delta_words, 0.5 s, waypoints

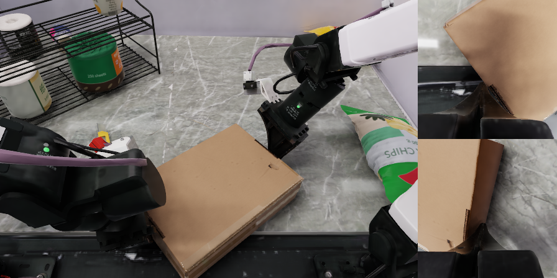R 138 457 378, -53 85 -5, 56 39 73, 0. L -89 462 212, 23 87 43, 94 -32 15, 0. Camera 495, 2 73 68, 100 -3 0

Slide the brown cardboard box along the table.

R right 30 up 5 away 67 tipnear 1 cw 17 tipleft 2 L right 25 up 10 away 127 tipaway 2 cw 2 tipright 5
